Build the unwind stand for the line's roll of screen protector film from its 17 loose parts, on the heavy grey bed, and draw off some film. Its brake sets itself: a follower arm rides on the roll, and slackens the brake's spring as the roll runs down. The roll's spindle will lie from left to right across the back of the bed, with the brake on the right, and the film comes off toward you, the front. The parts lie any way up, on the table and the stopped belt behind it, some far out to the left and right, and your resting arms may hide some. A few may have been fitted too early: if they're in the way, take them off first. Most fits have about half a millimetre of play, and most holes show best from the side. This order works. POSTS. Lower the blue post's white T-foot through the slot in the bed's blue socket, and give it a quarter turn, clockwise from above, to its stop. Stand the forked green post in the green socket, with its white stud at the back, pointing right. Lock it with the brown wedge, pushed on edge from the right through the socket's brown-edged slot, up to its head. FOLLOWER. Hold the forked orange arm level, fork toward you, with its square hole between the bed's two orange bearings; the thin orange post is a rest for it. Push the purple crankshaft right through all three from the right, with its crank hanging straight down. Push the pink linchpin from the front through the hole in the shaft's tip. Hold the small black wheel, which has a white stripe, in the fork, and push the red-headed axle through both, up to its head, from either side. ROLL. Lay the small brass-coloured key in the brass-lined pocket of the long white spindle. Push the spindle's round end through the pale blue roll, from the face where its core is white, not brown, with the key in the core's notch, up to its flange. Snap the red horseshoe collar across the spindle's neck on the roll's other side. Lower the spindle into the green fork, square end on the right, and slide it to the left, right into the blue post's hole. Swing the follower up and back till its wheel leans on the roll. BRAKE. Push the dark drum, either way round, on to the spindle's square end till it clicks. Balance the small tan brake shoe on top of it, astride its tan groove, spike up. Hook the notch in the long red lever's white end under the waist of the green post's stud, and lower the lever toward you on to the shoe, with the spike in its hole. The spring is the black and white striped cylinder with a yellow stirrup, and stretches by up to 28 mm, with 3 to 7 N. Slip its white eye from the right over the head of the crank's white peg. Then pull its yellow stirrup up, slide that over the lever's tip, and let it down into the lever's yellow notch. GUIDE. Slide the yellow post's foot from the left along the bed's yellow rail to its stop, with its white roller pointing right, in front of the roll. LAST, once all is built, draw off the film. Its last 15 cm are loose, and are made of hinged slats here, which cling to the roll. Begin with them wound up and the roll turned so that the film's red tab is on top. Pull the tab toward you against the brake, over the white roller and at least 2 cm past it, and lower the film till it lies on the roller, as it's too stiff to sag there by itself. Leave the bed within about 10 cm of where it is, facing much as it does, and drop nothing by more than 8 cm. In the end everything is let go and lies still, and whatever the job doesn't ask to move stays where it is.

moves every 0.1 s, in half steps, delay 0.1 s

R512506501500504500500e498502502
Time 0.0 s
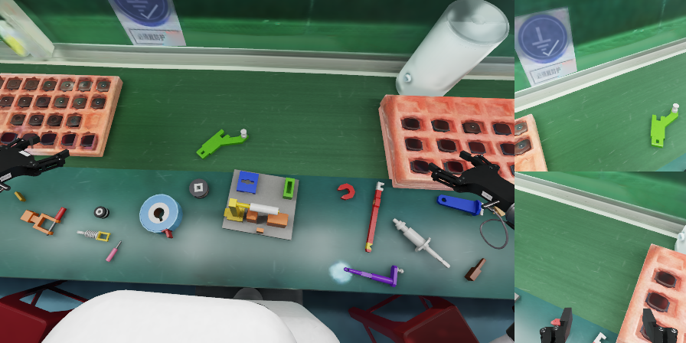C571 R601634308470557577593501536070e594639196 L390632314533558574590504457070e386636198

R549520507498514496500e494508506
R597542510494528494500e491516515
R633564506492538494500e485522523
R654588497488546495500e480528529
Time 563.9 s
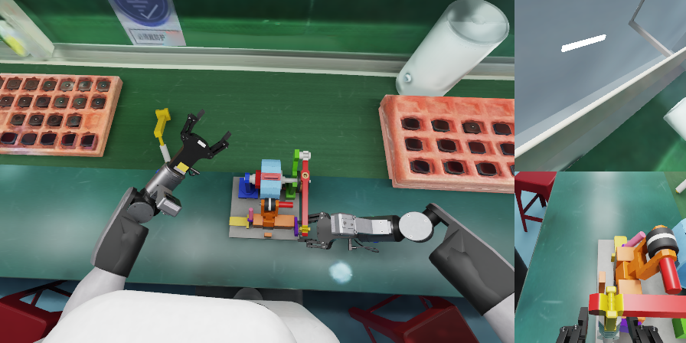C571 R528680275417556502503500600039e616605211 L478634330567459562570562465070e408655215

hold
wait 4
R530472500
R560446498502500502500
R559434488500494496528
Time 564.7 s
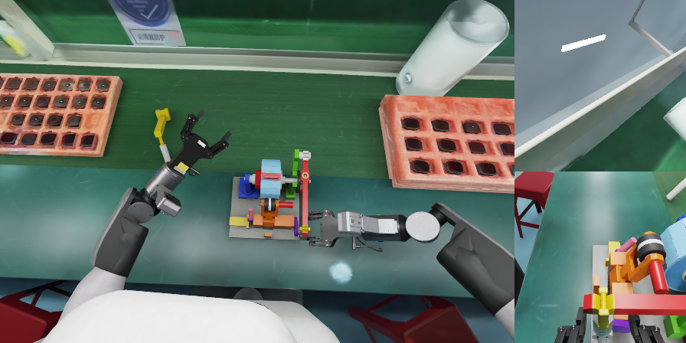C571 R531676277416554504503498600041e617601211 L478634330567459562570562465070e408655215

R545414489498504500528e476552397
R526438500500506500518e484526439
R508478502
hold
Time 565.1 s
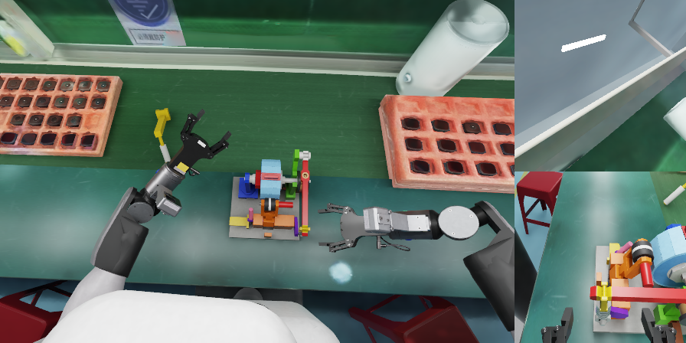C571 R538664276417555503503499600068e615604200 L478634330567459562570562465070e408655215

hold
hold
L510498501502502506500e498500508
L532492506507510518500e494498530
L559486512514520533500e486494561
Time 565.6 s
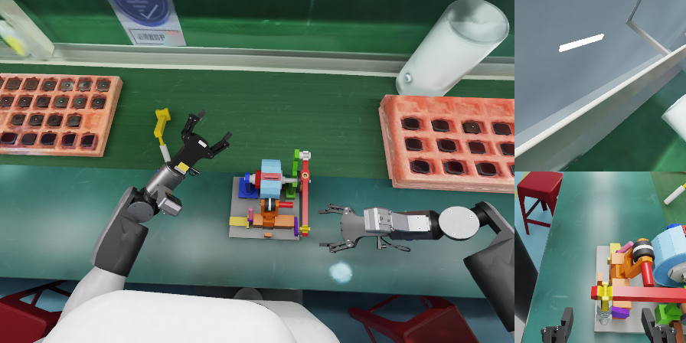C571 R538664275417555503503499600068e615604199 L479635330569461561568565465070e407654217

L573486520519526549500e477486588
L570492530524528563500e472474606
L554496539526524573500e469460616
L527500554527518579500e467446616
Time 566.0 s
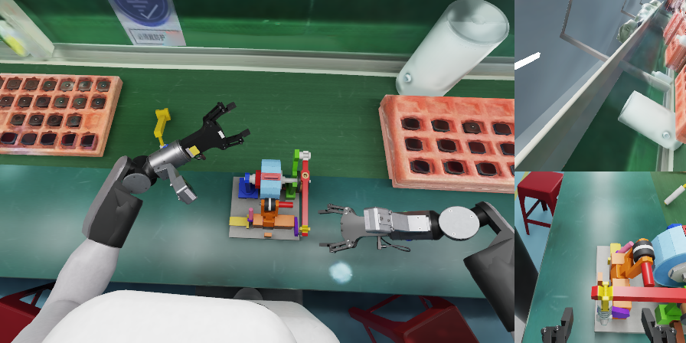C571 R538664275417555503503499600068e615604199 L493635334589485543531588465070e403651233

L496502564527510581500e467434610
L463494576525502579500e468426598
L439484578520496571500e471426582
L430474574520490559500e476432564
